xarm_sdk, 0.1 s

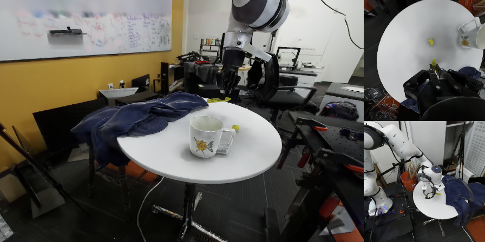R 489 -86 99, 4 21 -98, 52 83 20, 15. Camera 460 521 282, 27 -85 -45, -94 -33 4
arm.set_servo_cartesian([488.5, -86.0, 99.1, 168.3, -4.2, 149.1])
arm.set_gripper_position(145)

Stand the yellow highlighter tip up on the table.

arm.set_servo_cartesian([488.0, -96.0, 121.6, 160.9, -12.6, 141.2])
arm.set_gripper_position(0)
